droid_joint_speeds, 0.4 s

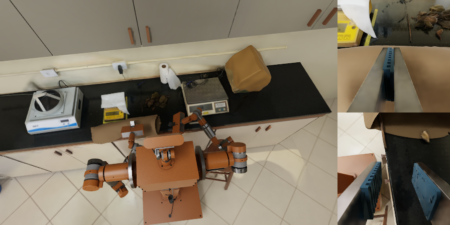R joints 126 -80 -119 -99 51 95 -36, 381 -51 59, 16 56 -81, 98 -17 7, 32. L joints -79 -95 145 -132 52 85 -35, 433 222 110, 82 2 -57, 3 -100 0, 0. Camera -200 -9 1369, 48 -3 -88, -11 -99 -2

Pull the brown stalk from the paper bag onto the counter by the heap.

[0.21, -0.23, -0.14, 0.45, 0.10, 0.06, -0.22, 0.73, 0.03, -0.03, -0.04, 0.01, 0.00, -0.05, 0.03, 1.00]
